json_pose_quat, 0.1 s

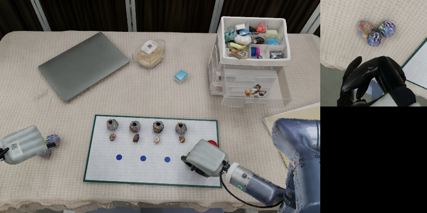R 255 -119 40, -16 31 -94, 56 81 17, 15, tips -14 99 108, -30 119 133, -30 80 81, -46 82 72, -61 84 62. L 290 353 86, -2 -1 -100, 44 -90 0, 52, tips 24 92 119, 42 137 132, 35 83 75, 52 79 71, 66 78 58. Camera 9 -4 871, 49 -1 -87, 0 -100 1
{"right": {"position": [0.255, -0.119, 0.040], "rotation": [0.123, -0.278, -0.944, -0.128], "gripper": 0.015, "thumb": [-0.014, 0.099, 0.108], "index": [-0.030, 0.119, 0.133], "middle": [-0.030, 0.080, 0.081], "ring": [-0.046, 0.082, 0.072], "little": [-0.061, 0.084, 0.062]}, "left": {"position": [0.290, 0.353, 0.086], "rotation": [0.002, 0.974, 0.227, -0.013], "gripper": 0.052, "thumb": [0.024, 0.092, 0.119], "index": [0.042, 0.137, 0.132], "middle": [0.035, 0.083, 0.075], "ring": [0.052, 0.079, 0.071], "little": [0.066, 0.078, 0.058]}}

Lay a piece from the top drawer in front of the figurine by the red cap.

{"right": {"position": [0.253, -0.120, 0.033], "rotation": [0.124, -0.277, -0.944, -0.126], "gripper": 0.000}, "left": {"gripper": 0.058, "thumb": [0.024, 0.093, 0.118], "middle": [0.035, 0.083, 0.074]}}
